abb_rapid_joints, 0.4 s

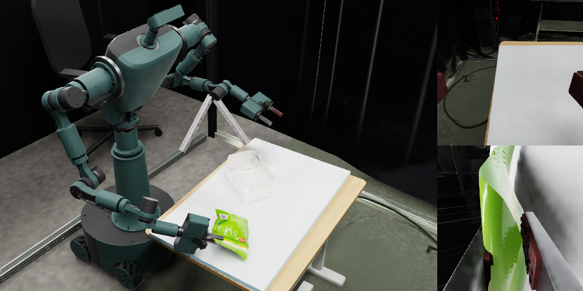R joints 142 -88 80 67 58 -39 -150, 554 -267 52, 69 61 -39, -29 -27 -92, 13. L joints -78 -93 108 -138 31 30 -19, 400 412 170, 95 -1 -32, -1 -100 1, 86. Camera 1255 -1296 1315, -46 68 -56, 83 56 0
T_ROB_R: MoveAbsJ [141.9,-88.0,79.7,66.9,58.3,-39.1,-149.8], vmax, fine, tool0;
T_ROB_R: g_MoveTo 12.8;
T_ROB_L: MoveAbsJ [-78.1,-92.7,107.7,-138.4,31.0,29.7,-18.6], vmax, fine, tool0;
T_ROB_L: g_MoveTo 86.0;

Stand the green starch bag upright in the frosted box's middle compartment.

T_ROB_R: MoveAbsJ [141.1,-87.9,79.0,69.6,56.6,-39.4,-148.3], vmax, fine, tool0;
T_ROB_R: g_MoveTo 0.0;
T_ROB_L: MoveAbsJ [-77.9,-92.7,107.5,-138.1,30.9,29.3,-18.6], vmax, fine, tool0;
